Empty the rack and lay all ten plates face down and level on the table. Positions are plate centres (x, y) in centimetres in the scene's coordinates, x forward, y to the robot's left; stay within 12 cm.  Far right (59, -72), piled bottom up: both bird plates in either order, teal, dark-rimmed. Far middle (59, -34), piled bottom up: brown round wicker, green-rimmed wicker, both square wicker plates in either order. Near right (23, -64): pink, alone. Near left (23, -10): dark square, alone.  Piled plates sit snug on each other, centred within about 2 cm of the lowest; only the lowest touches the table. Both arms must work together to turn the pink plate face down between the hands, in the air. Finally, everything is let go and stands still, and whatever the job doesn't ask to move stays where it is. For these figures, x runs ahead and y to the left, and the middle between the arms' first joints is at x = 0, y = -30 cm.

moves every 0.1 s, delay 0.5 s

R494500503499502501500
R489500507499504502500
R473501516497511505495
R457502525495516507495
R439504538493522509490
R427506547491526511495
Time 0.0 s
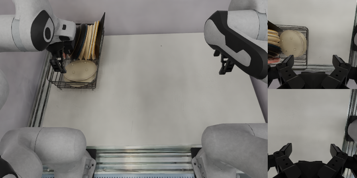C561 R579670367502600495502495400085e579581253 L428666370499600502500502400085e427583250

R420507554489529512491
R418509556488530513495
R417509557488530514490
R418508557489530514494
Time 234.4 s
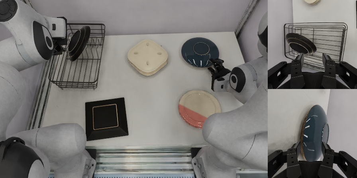C561 R597733413472541587487409539048e601592334 L422663394506590544501544410042e437583252

hold
hold
hold
hold
R501493499
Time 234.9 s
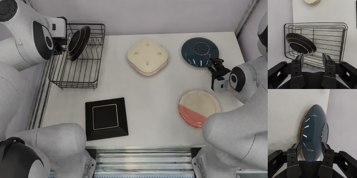C561 R597733414472541587487409539048e601592333 L422663394506590544501544410042e437583252

R501487498
R501469496
R500452494
R479442496501495501500
R458439497501490502500
R433449501501485502500
R418462504501481503500
R411473507500479503500
R411481510500479503500
R415484513500480503500
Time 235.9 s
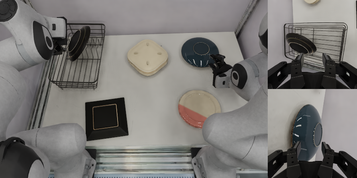C561 R594722416468539586486408536048e597588328 L422663394506590544501544410042e437583252

R417484517500480503500
R418486519500479503500
R418489521500479503500
R417492522500480502500
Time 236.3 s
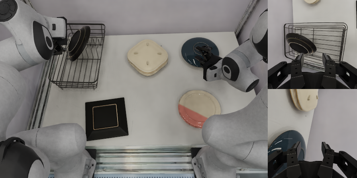C561 R572713419452535580483406531048e590583323 L422663394506590544501544410042e437583252

R417494523500480502500
R416494523500480502500
R416494524500480502500
R417494525501480502500
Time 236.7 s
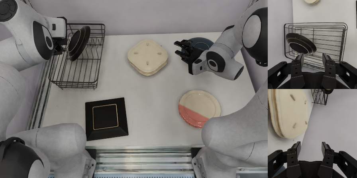C561 R545707423433531568480405524048e585584325 L422663394506590544501544410042e437583252

R417494525501480502500
R417494526501480502500
R416494527501480502500
R415493528501480502500
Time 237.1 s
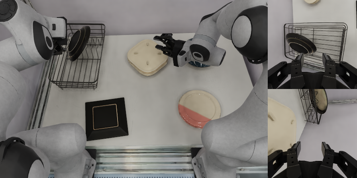C561 R519702429419527552479404517048e581588332 L422663394506590544501544410042e437583252

R414493529501480502500
R417493528501482502500
R420493528501483503500
R430496523501487503500
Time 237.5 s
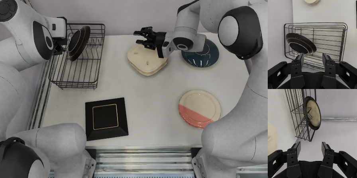C561 R491698435407522530480402509048e575596342 L422663394506590544501544410042e437583252

R440499519501490503500
R457502513500495502500
R469502509500497501500
R483500506
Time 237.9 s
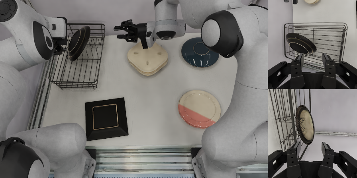C561 R469695440403520512481402504048e569606351 L422663394506590544501544410042e437583252

R491497504
R495496503
R496495501
R496496500
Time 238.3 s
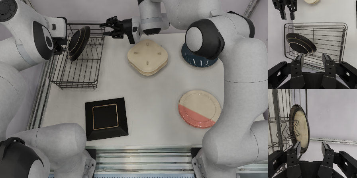C561 R452695444401517503483401501048e561617356 L422663394506590544501544410042e437583252

R496496500
R496497500
R496498500
R498499500
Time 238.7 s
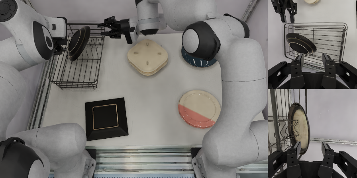C561 R450696445401516502484401500048e560620358 L422663394506590544501544410042e437583252

hold
R501501500
R502501501
hold
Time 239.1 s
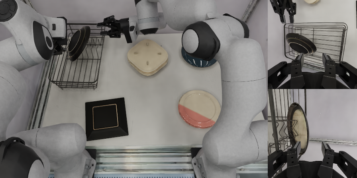C561 R449695446401516502484401501048e559620358 L422663394506590544501544410042e437583252

hold
hold
hold
hold
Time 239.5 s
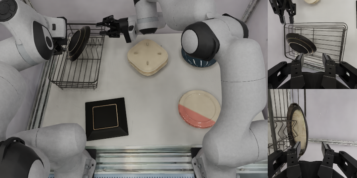C561 R448695445401517502483401501048e559620357 L422663394506590544501544410042e437583252

R495501498
R490503496500501500500
R481506494500502501500
R474508493500503502500
R471508495499503503500
R470508498500503503500
R472506503500503504500
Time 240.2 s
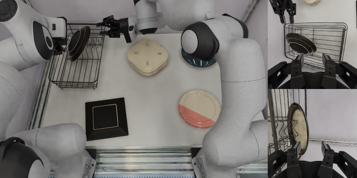C561 R448695445402518502482402501048e558620357 L422663394506590544501544410042e437583252

R474505507500503504500
R477503509500503505500
R480503509500503505500
R484502509499503504500
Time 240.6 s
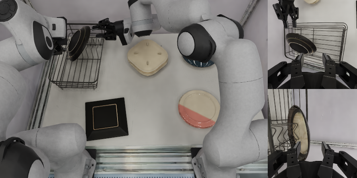C561 R442697442402519502481402501048e555621357 L422663394506590544501544410042e437583252

R487501508499503504500
R491500508499503504500
R494500507499503504500
R496500506499503504500
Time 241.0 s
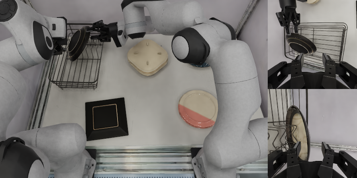C561 R435699441402520502480402500048e551624357 L422663394506590544501544410042e437583252

R497500505499503504500
R497500505499503504500
R497499505499503504500
R497500504500502503500
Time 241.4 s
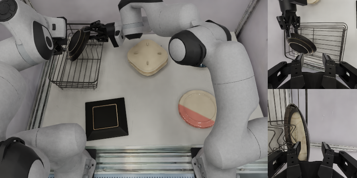C561 R432699442402519502481402500048e549626357 L422663394506590544501544410042e437583252

R499500503
R501499503
R502499502
R502498501
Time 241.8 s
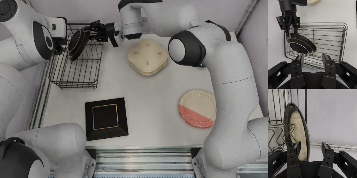C561 R432699443402518503482402501048e549627357 L422663394506590544501544410042e437583252

hold
R500499498
R499500498
R500500498
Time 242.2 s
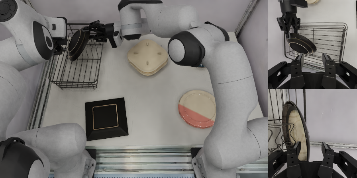C561 R431699444401516505484401502048e549629358 L422663394506590544501544410042e437583252

R500500498
R500500498
hold
hold
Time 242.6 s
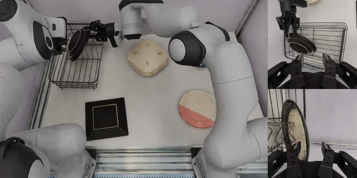C561 R431699444401516505484401501048e550629358 L422663394506590544501544410042e437583252

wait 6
R500498499
R500495499
R500493499500500501500
R500491499
R499491499500500504460
R499493499499500507460
R499495499500500509460
R500497500500500511471
R501496502500500512484
R502495504500500513500
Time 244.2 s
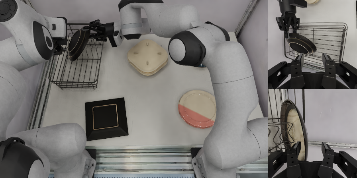C561 R431698444401515505485401501047e550629358 L422663394506590544501544410042e437583252

R501494504500500510495
R499492505499500508495
R498490505499500506495
R498489505500500505495
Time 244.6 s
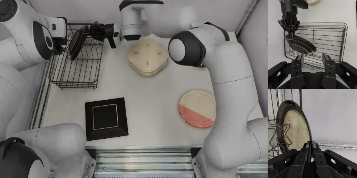C561 R430698443401510505490401500006e550629358 L422663394506590544501544410042e437583252

R498489505500500505495
R498489506500500505495
R499490506500500504495
R500492506500501503495
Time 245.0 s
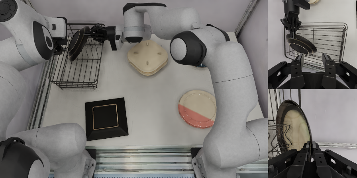C561 R430699442400505505495400500005e551632360 L422663394506590544501544410042e437583252

R500495504
R499497501
R498499499
R498499498
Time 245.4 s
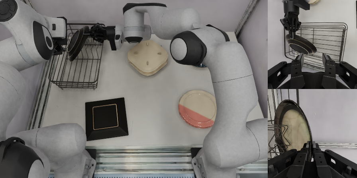C561 R430698443400502504498400501006e552632360 L422663394506590544501544410042e437583252

R498500498
R498500498
R499501498
hold
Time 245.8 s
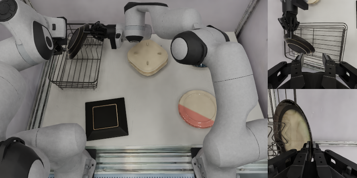C561 R430697444400500505500400501006e552633360 L422663394506590544501544410042e437583252

hold
R501498498
R502495499500499501494
R504490499
